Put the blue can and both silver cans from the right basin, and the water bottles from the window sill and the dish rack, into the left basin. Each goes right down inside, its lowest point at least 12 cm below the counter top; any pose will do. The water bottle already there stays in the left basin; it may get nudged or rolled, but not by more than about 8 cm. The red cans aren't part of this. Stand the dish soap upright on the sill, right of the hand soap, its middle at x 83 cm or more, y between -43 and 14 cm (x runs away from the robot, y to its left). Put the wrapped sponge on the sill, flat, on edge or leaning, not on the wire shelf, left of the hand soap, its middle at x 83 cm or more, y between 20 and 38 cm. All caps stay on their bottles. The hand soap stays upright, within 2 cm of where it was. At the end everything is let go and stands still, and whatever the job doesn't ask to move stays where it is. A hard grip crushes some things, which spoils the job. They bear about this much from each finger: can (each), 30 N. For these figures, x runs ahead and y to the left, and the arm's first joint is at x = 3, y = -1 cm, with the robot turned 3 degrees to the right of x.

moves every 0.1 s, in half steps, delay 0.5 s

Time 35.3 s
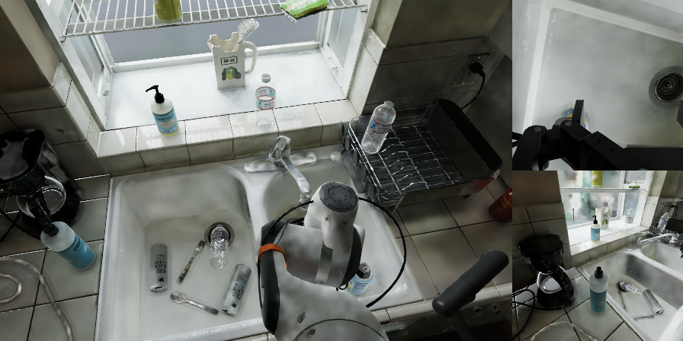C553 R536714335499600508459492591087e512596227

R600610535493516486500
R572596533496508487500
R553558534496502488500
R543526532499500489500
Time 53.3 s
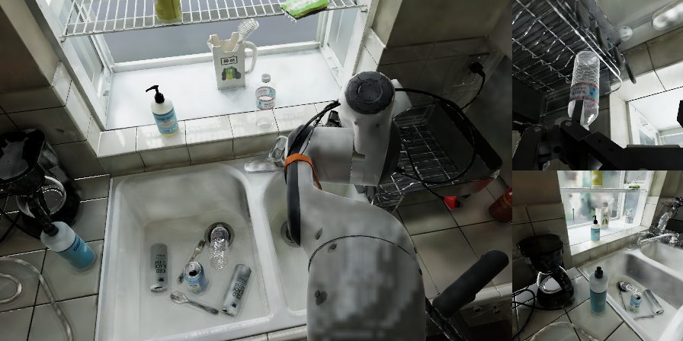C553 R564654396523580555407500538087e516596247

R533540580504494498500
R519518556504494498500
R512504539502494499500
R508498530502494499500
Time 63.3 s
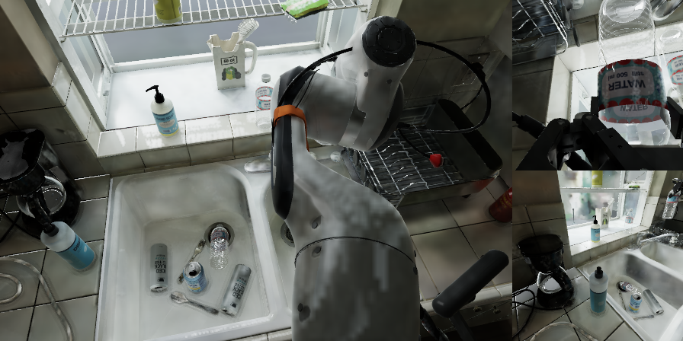C553 R541633400502579562400497507062e514596245

R344596450503474501490
R347596457503476501490
R348598464504476503490
R349600470504476504490
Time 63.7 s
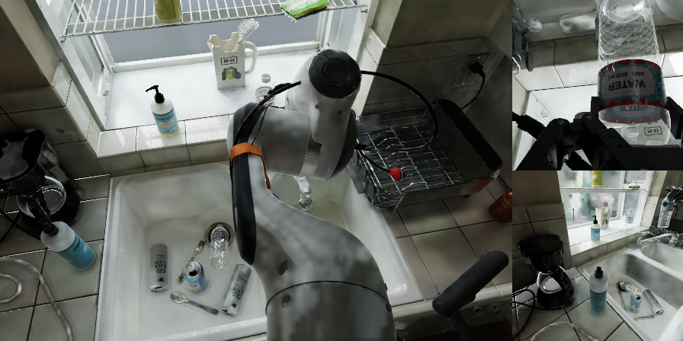C553 R517643391493581558400497493062e512596235

R349604479503478505490
R350610485503478505490
R352614493504478507490
R353616497505478506490
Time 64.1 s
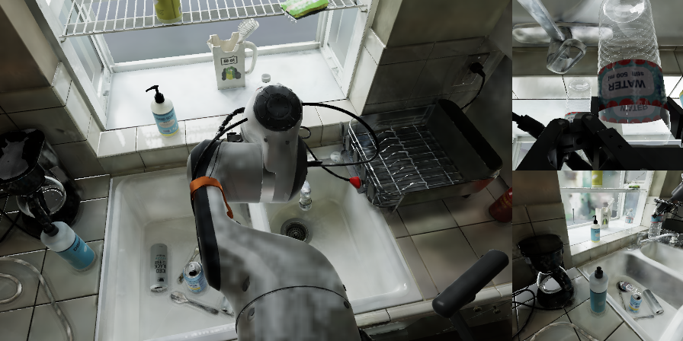C553 R494656387487582556402499480062e510596233

R358620501506478508490
R361620504506478508490
R366622508508478507490
R369622511509476505490
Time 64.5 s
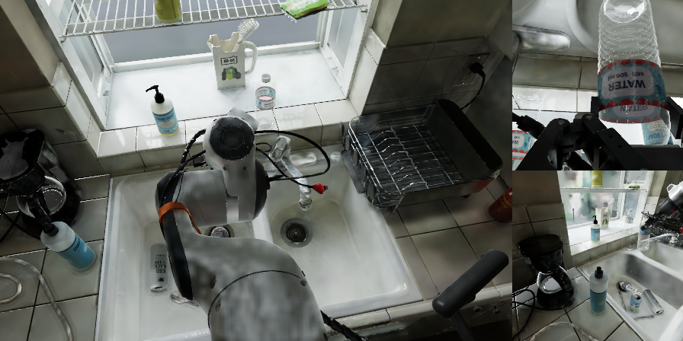C553 R471670385481582554405499468062e508596238

R376618519511476504490
R381614525511478504490
R381614530513478505490
R380618533513478505490
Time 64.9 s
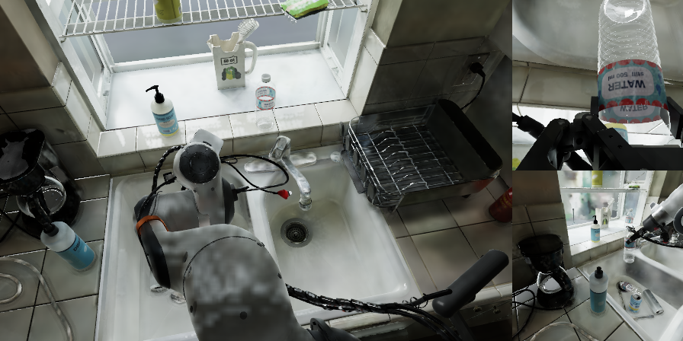C553 R449687386473580553409497458062e504597251

R380624533515478504490
R383630534515478504490
R393632533515480504490
R404630532515480504490
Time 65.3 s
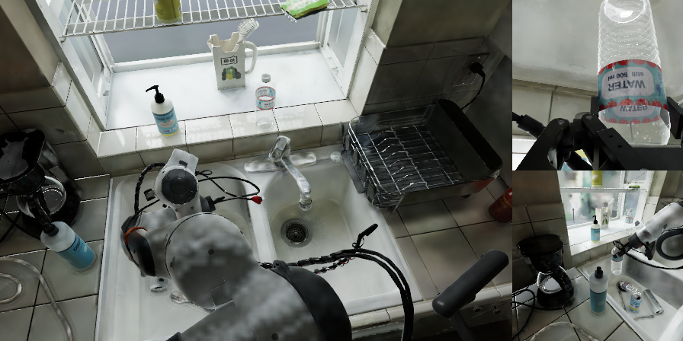C553 R430705387465578553414497449062e497603267

R433622527513484503490
R454614520512488501490
R476594514509492500490
R487576509509494500490
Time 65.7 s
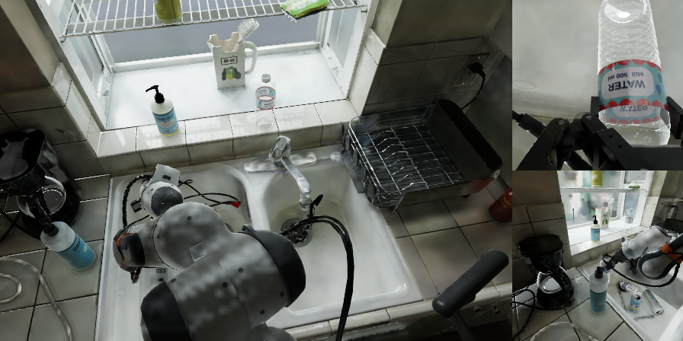C553 R413724391458574552420497441062e488615285

R493552504509496500490
R496536502509496500490
R498514501508496498490
R499500498506496499490
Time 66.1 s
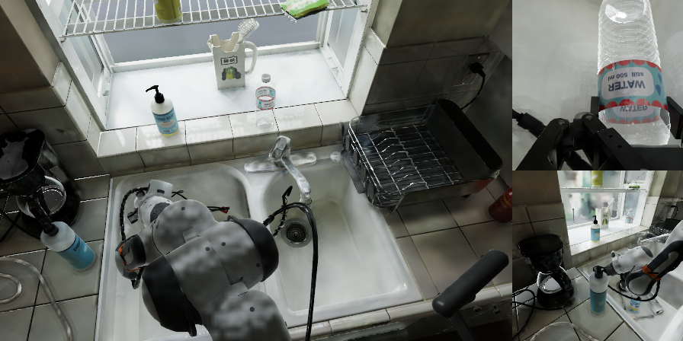C553 R403745394454573552423498436062e482630298

R503502496505496497490
R504502494505496497490
R504502494505496497490
R504502494505496497490
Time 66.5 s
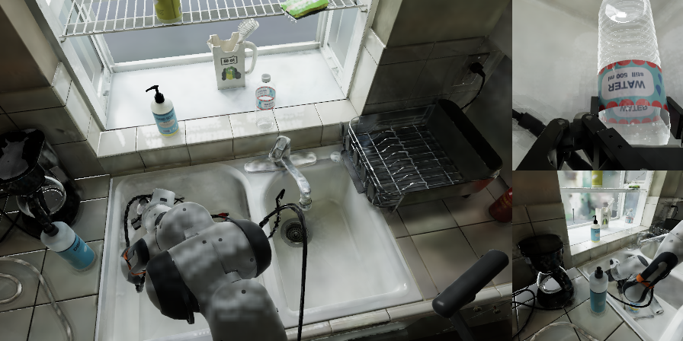C553 R401755395454571552424498435062e479639303

R504502496504496498526
R506502495504498498526
R506502495502500499526
R507500496500500500517
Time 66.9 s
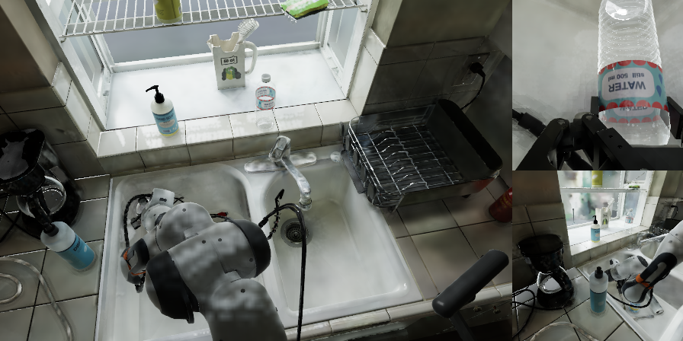C553 R401755395453571553424498435061e479640303

R505496497500502500506
R505492497
R504490498
R503492496
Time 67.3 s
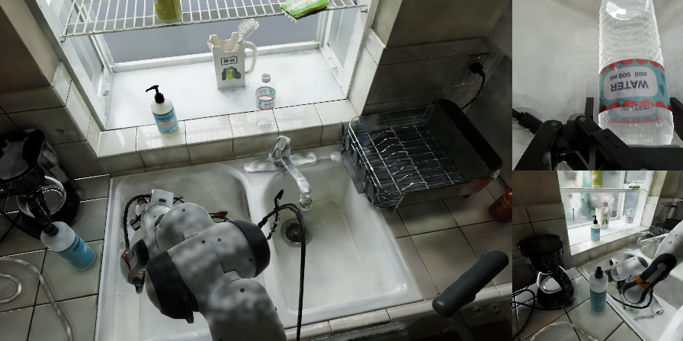C553 R401755395453570553425500434076e479640303

R504494496
R504494496
R504494496
R503494496
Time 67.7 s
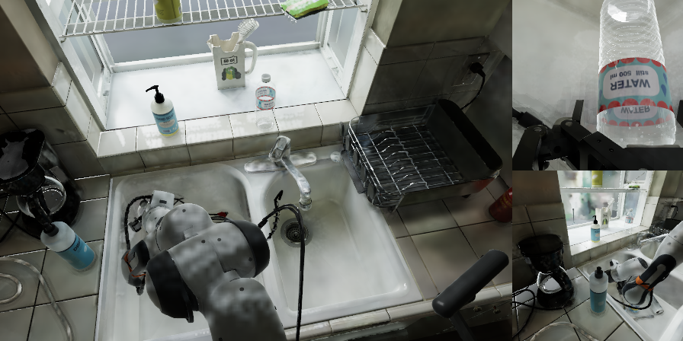C553 R401756395453570554425501434087e479641304

R503496496
hold
hold
R497504499
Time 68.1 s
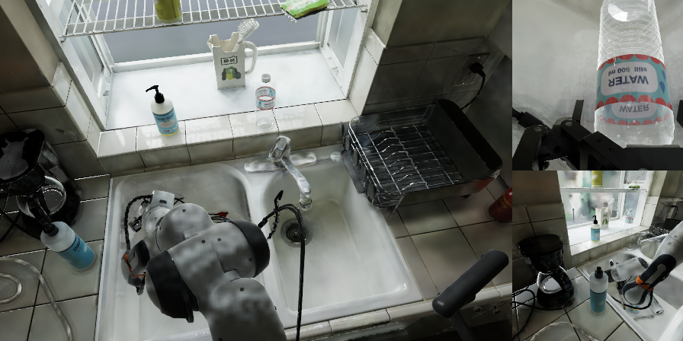C553 R401755395453570554425500434087e479641303

R497504499
R496502502
R496502502
R496502502
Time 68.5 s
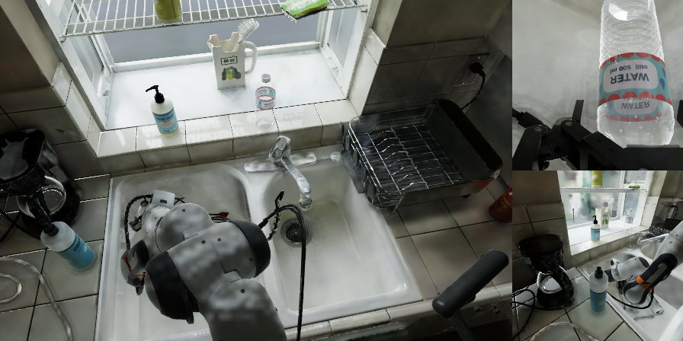C553 R402754395453570554424500435087e479639303

R496502502
R496502502
hold
hold
hold
hold
R497500504
R497500504
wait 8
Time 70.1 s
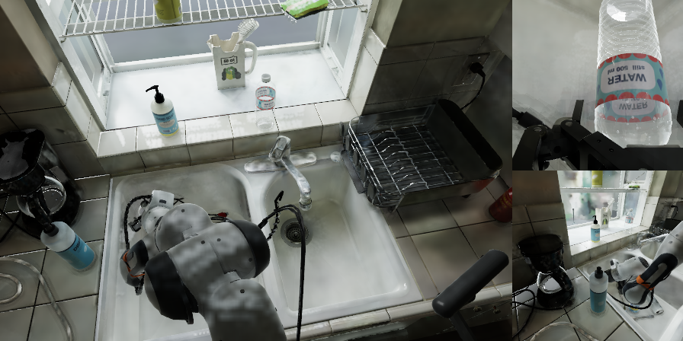C553 R401754394453570554425500434087e479638302

hold
R513484487
R525466474
R548430456
R571396440497502499500
R594362442496508500500
R611342449493512499500
R617338462490516498500
R617342475487520497500
R616350487487522497500
R614356497487524497500
R619366506490524498500
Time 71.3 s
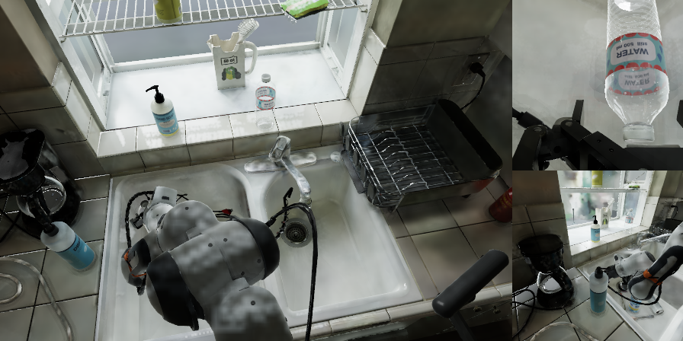C553 R407743393454569556424501435087e484629298

R626374516492524497500
R632384524493524499500
R638392530493526499500
R636398540495524498500
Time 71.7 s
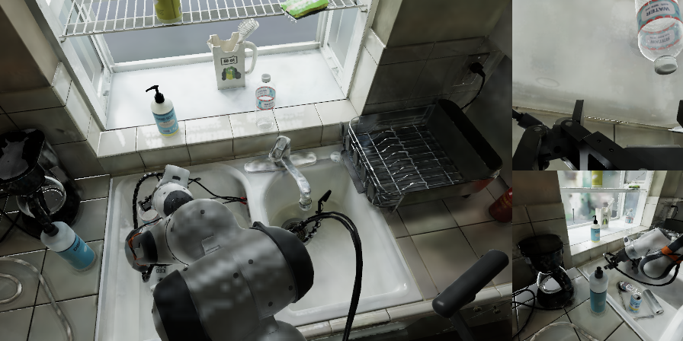C553 R422719394460572557419501442087e493612284

R632400546497524499500
R630400551497524499500
R630398551497524499500
R630394550496524500500
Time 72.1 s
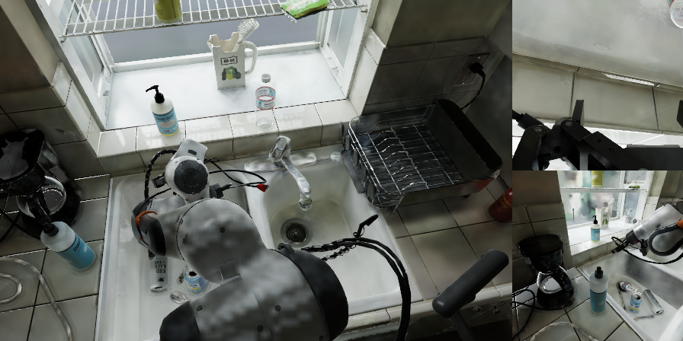C553 R439700400467574558413500451087e500604272

R630390547497524499500
R630384541498524501500
R630382538498524501500
R628382533497524499500
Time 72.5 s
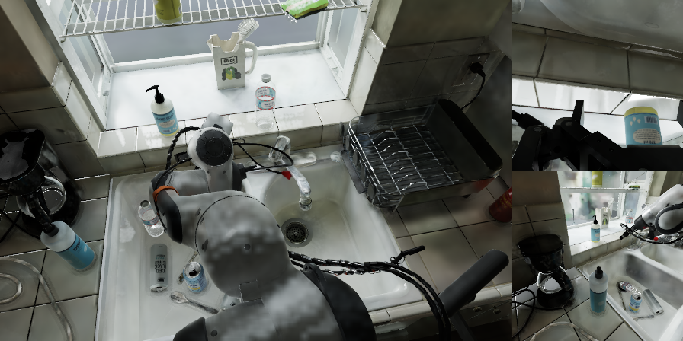C553 R458685407475575561408501460087e504601265

R627382531497526499500
R628394546497526499500
R632410564496528497500
R611464585496524496500
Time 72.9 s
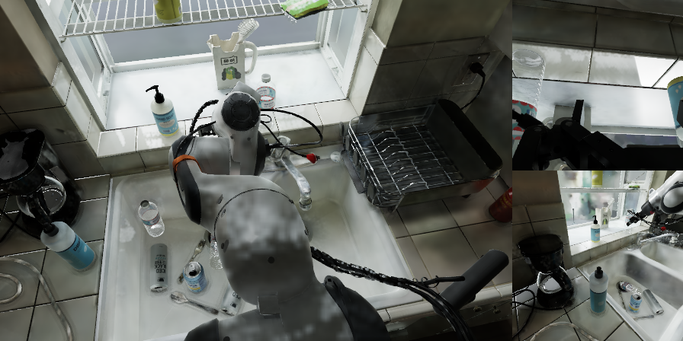C553 R477668415480576562405500469087e507599262

R589516608496520496500
R557552606496516496500
R535568594496512496500
R526548565497510495500
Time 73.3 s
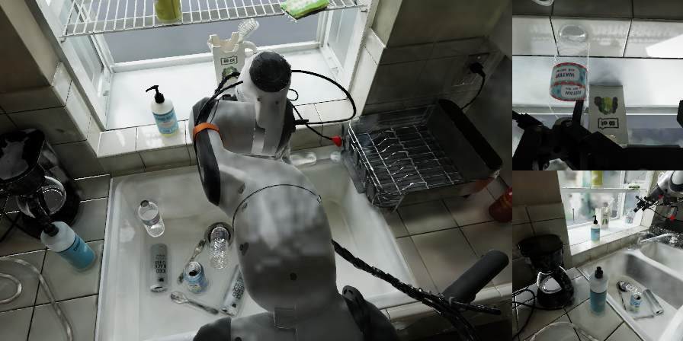C553 R493651420485576564402499479087e509599262

R524520539500510496500
R523498520502510495500
R522488509503508496500
R521490505502508495500
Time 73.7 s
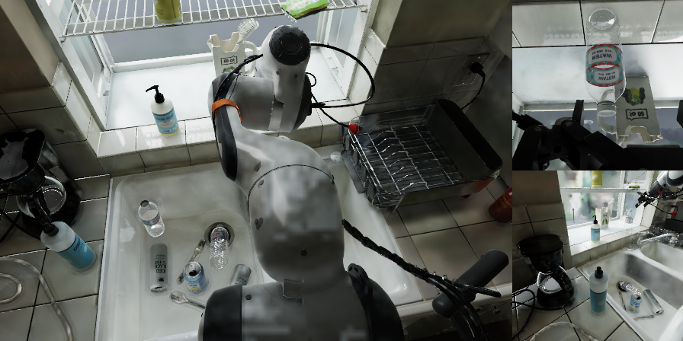C553 R503650431489577563401498485087e511603271

R522496505502508495500
R520500504500508496500
R517502503501506497500
R513502503
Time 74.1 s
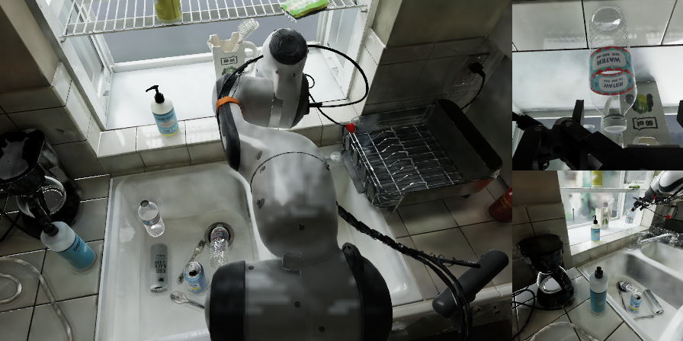C553 R504655437489578562401498485087e511606278

R507502501
R501502502
hold
R496502502
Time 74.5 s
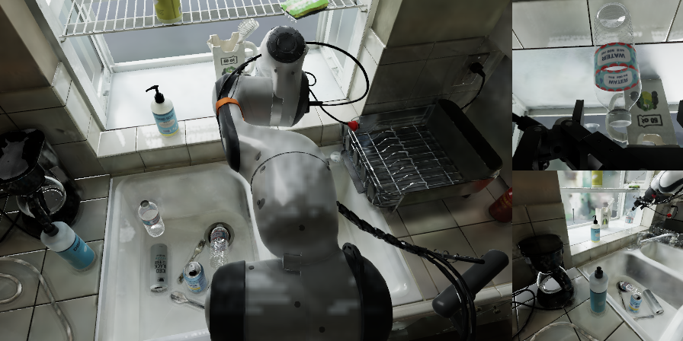C553 R505654437492578562401499488087e511606278

R496502502
hold
hold
hold
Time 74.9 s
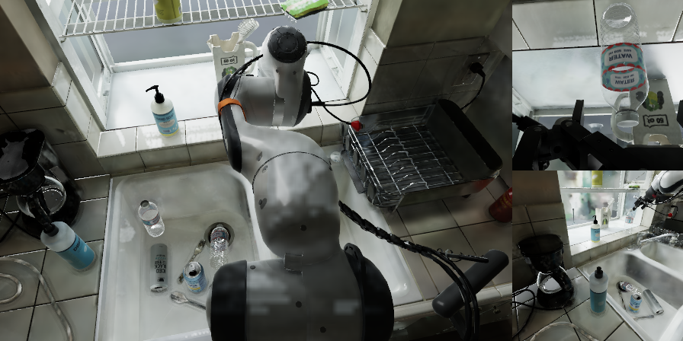C553 R507654437493578563401500489087e511606278

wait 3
R497520513497500499500
R493538526
R491560545
R488572562497502499500
R489570568
R490562570
R489544559
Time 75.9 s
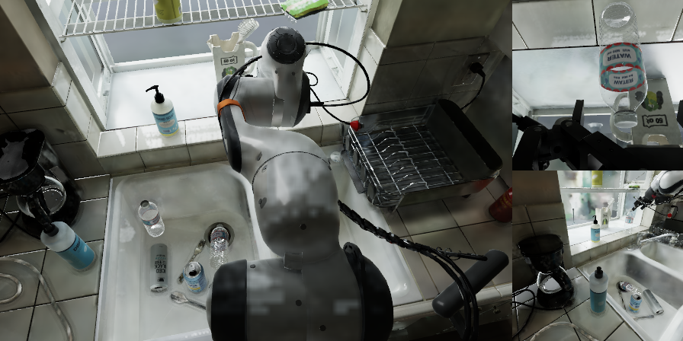C553 R506655438493578563401500489087e511607279

R490530547
R492512533
R492498520
R493492512
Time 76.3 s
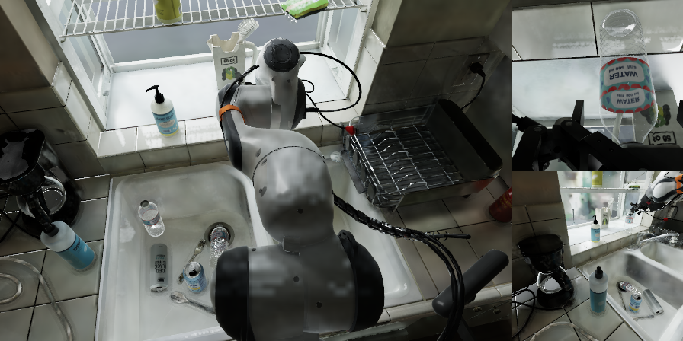C553 R506666443494579561400500490087e511611285

R493490508
R492492506
R492494506
R494496505499500498460
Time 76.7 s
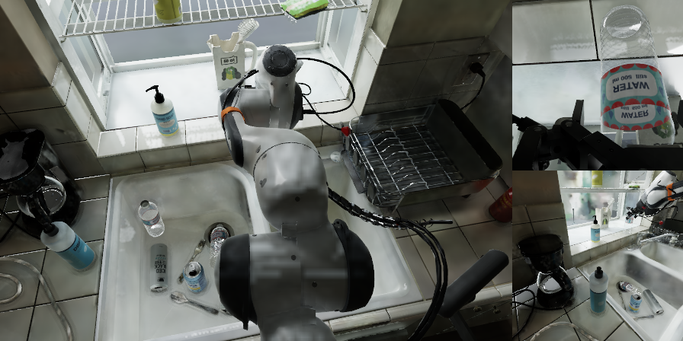C553 R505672449494579561400500490087e511616291

R497500504499500498460
R503502501497500499460
R504504500498500501474
R504504498498500501483
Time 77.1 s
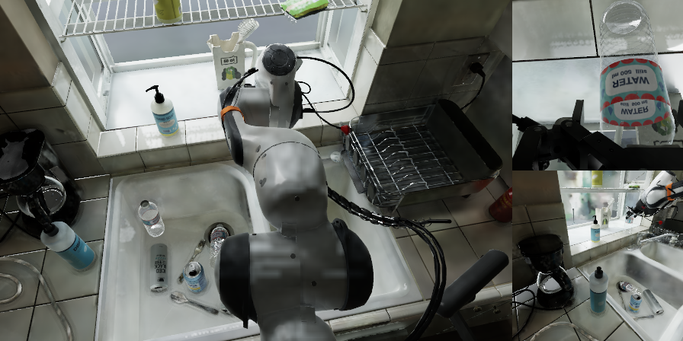C553 R505671450494578562400500490087e511616292

R504504498498500501484
R501504497498500501484
R501504497
R501504497
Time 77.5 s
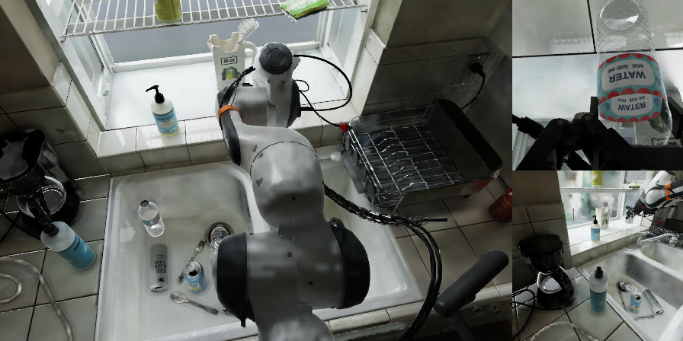C553 R504671451494578562400500490062e511617292

R501504497
R501504497
R500480496
R500458496
